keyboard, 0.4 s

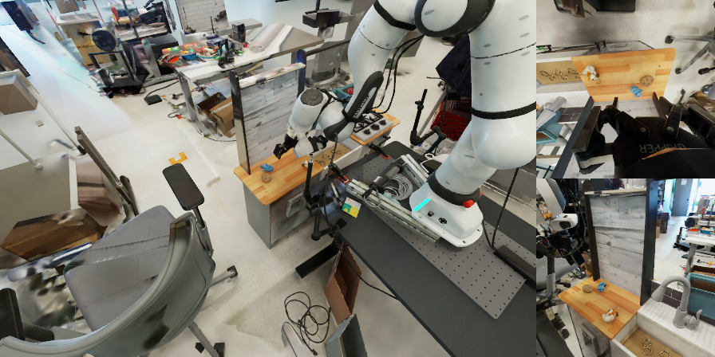R 83 695 750, -16 95 26, -84 1 -54, 89. Camera 884, 0 75 66, 100 0 0

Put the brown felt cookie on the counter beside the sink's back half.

> a28 f37 s10 q1 j1
